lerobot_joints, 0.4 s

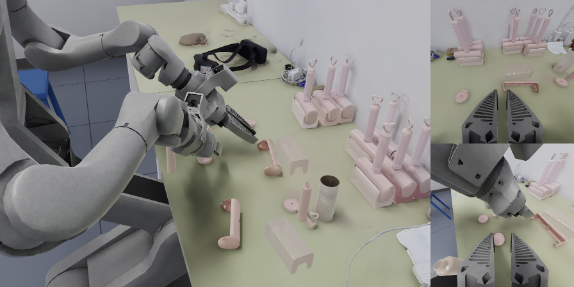R joints -78 -54 -40 -132 42 -47 1, 418 11 45, 42 59 -69, 83 -56 2, 47. L joints 81 20 30 -119 -52 58 45, 548 34 49, 70 -18 -69, -24 -97 0, 25. Camera 161 -839 677, 26 78 -57, 95 -31 0
{"right_j1.pos": -78.5, "right_j2.pos": -54.4, "right_j3.pos": -39.7, "right_j4.pos": -131.5, "right_j5.pos": 41.9, "right_j6.pos": -46.9, "right_j7.pos": 1.1, "right_grip.pos": 40, "left_j1.pos": 81.0, "left_j2.pos": 20.3, "left_j3.pos": 29.6, "left_j4.pos": -119.0, "left_j5.pos": -52.0, "left_j6.pos": 57.8, "left_j7.pos": 44.9, "left_grip.pos": 21}

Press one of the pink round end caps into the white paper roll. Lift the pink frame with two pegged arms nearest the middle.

{"right_j1.pos": -77.1, "right_j2.pos": -53.1, "right_j3.pos": -41.1, "right_j4.pos": -130.6, "right_j5.pos": 41.2, "right_j6.pos": -47.7, "right_j7.pos": 1.6, "right_grip.pos": 40, "left_j1.pos": 80.6, "left_j2.pos": 20.0, "left_j3.pos": 30.3, "left_j4.pos": -118.0, "left_j5.pos": -51.6, "left_j6.pos": 57.3, "left_j7.pos": 44.7, "left_grip.pos": 21}
